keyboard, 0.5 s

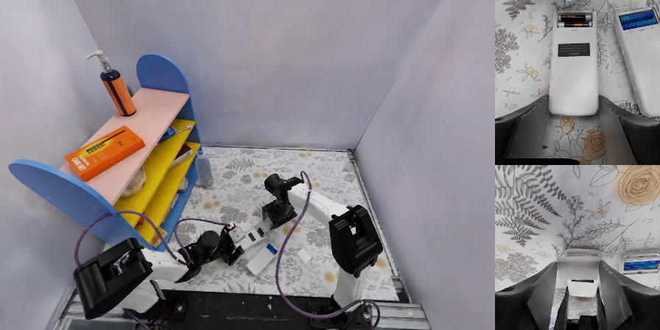R 102 808 370, -4 100 6, 51 7 -86, 46. L -21 836 289, 75 46 47, 53 0 -85, 53. Camera 859, 1 77 64, 100 -1 0

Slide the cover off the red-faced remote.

R> d27 f3 w53 i3 e2 l6 x11 L> x14
